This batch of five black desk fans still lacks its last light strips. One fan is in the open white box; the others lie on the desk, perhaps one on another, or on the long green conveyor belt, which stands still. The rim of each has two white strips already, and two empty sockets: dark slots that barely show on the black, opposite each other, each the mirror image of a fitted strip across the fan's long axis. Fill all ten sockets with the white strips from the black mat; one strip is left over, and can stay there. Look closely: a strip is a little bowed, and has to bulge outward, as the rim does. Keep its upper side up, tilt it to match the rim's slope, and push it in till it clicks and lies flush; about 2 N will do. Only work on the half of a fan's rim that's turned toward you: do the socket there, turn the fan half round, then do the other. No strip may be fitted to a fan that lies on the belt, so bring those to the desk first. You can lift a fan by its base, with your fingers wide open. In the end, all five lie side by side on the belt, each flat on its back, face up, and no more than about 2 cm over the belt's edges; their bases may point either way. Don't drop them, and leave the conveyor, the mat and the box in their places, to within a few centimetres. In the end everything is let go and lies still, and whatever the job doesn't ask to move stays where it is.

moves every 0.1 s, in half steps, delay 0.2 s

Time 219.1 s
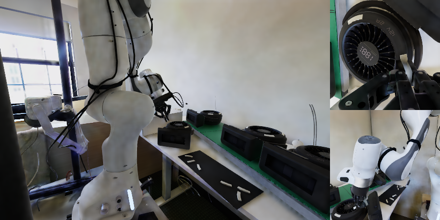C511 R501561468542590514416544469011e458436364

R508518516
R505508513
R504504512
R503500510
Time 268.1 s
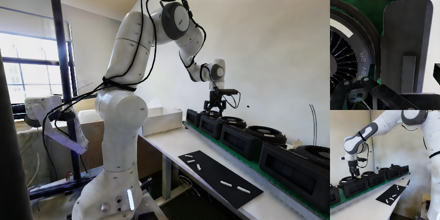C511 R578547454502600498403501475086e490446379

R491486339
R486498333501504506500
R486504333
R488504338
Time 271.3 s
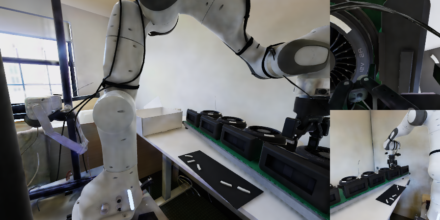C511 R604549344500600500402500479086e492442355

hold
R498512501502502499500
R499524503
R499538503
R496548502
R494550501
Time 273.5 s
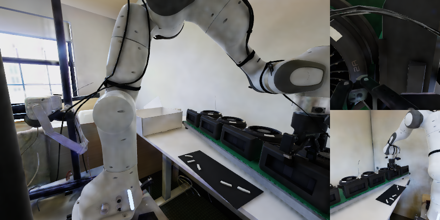C511 R604561344500600500402500480086e497445356

R498494501
R497494499
R497494499
R496496500
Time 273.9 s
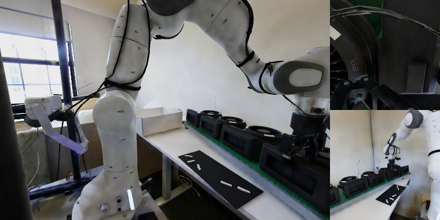C511 R604561344500600500402500480086e497445356

R496498502
hold
hold
hold
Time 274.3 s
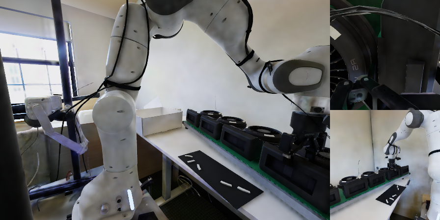C511 R604561344501600501402501480086e496444356

hold
hold
R502500499500502500479
R502500499500502500479
R502500499500502500483
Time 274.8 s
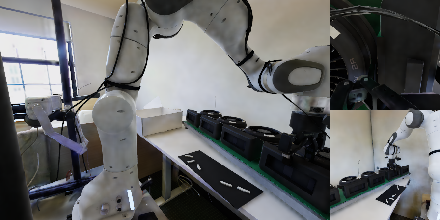C511 R604561344501600501402501480082e496444356

R500500500500502500487
R500500500500502500487
R500500500500502500487
R500500500
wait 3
R504484498
R508468498501502497490
R508444498502502495490
R507418496502502492490
R497390495501502493490
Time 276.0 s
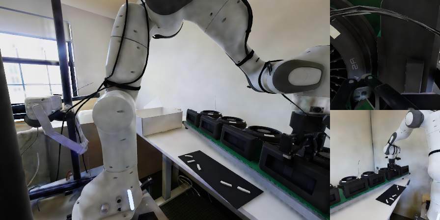C511 R604560345501600501402501481078e495444356

R486372491501500493490
R473354487
R464342483
R458338484
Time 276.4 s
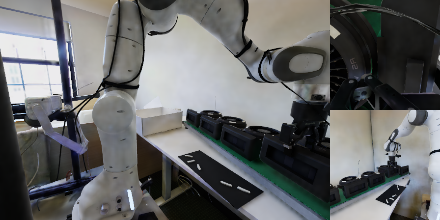C511 R602548345503600503402504482078e488441354

R455336483
R454352495494496497490
R451370506494494497490
R442404536494488497490
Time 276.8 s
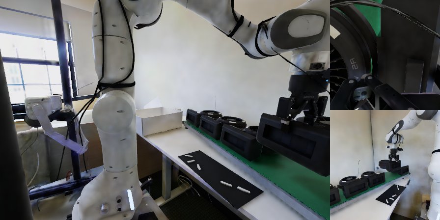C511 R595528344503600504402504481078e476437351

R432430564494482497490
R415456595494474497490
R397472614494468497490
R383478626494464494490
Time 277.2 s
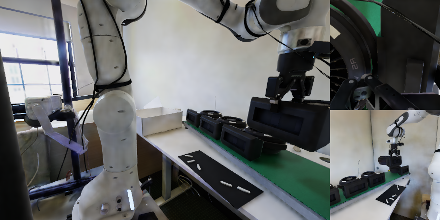C511 R585518352503600504404504474078e464436349

R376480629494462494490
R373478631496462493490
R374476629495460491490
R376476629495460491490
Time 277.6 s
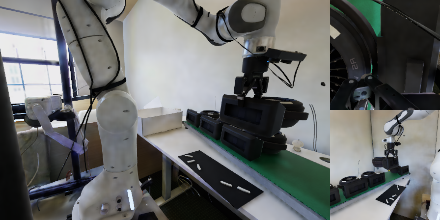C511 R568518374501600504410503456078e451436347

R378476629498458492490
R380476632498456492490
R382476636501456493490e449518468
R382476640503454494490e463514472
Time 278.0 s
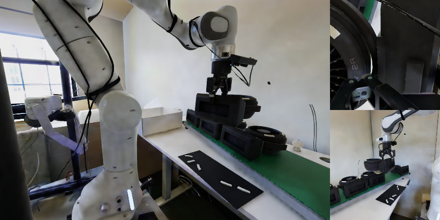C511 R549518395502600502422503437078e440438342

R383474642504450495490
R388476639503448496490
R392478637503444496490
R404484626503446496490
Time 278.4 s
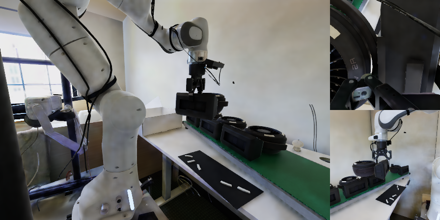C511 R530518417503600502439503421078e436439339

R417490617504448498490
R443502601504458498490
R461512589505464497490
R481526571506474499490
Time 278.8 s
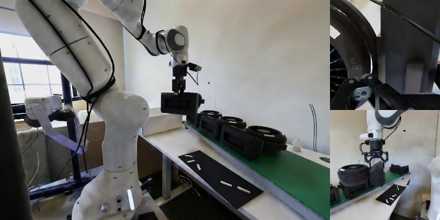C511 R513520433502600502460503409078e437439339

R493538558504478500490
R502556542504486500490
R506568533504488500490
R509576529506492499490
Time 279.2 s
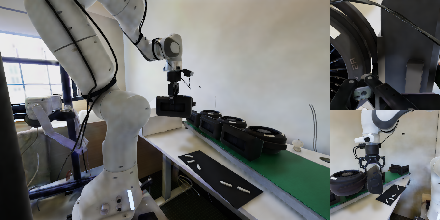C511 R509528439502600502468502405078e441438342

R510578527505492497490
R509578529505492497490
R509578529505492497490
R510578531505494497490
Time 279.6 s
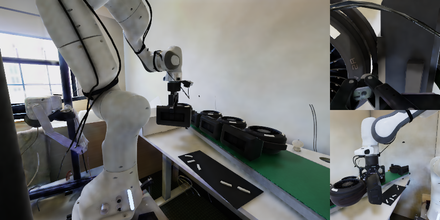C511 R510543440502600501469502405078e445437347

R512580530505494497490
R512576530504494498490
R512572527504494498490
R512560527503496496490
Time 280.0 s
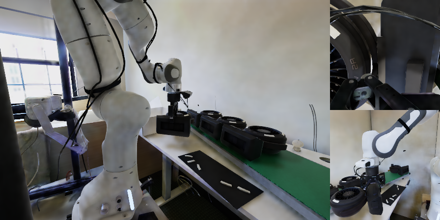C511 R510557441501600502470502405078e451436353

R514548526504496495490
R514534522503496496490
R515522519502496495490
R514512518502496495490
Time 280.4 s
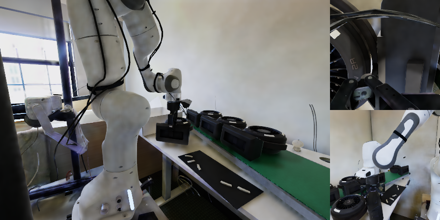C511 R509568441500600502470502405078e456435359

R513506516502496495490
R515502515500496496490
R514500513500496496490
R513500511500496496490
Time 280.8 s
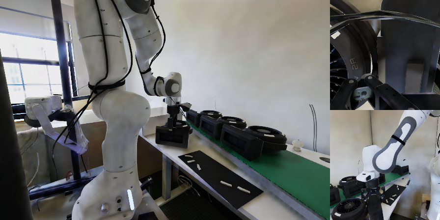C511 R509572441499600501470501405078e459436362

R512502510502496495490
R511502508502496495490
R506504503500496496490
R508502502
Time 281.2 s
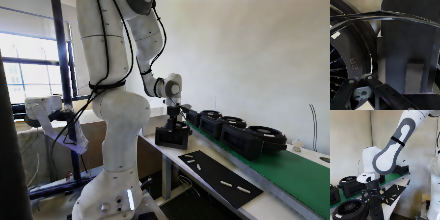C511 R508573441498600501470500405078e460436362

R509502504
R509502504
R509502504
R509502504
R509502504
R509500504
R507500505
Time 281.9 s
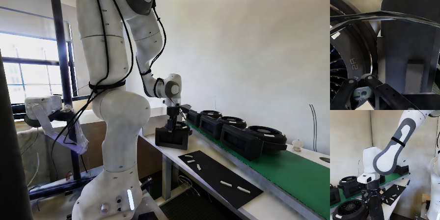C511 R508574440499600501471500404078e460436363

R505500504
R503500505
R503500505
R503500505
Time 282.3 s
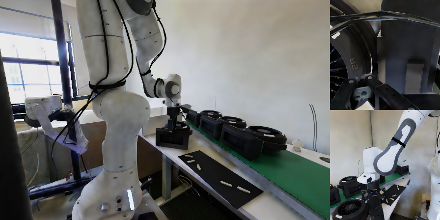C511 R509574440500600500472500404078e460436363

R501500506500500500514
R500500504500500500508
R500488504500500500508
R499476503
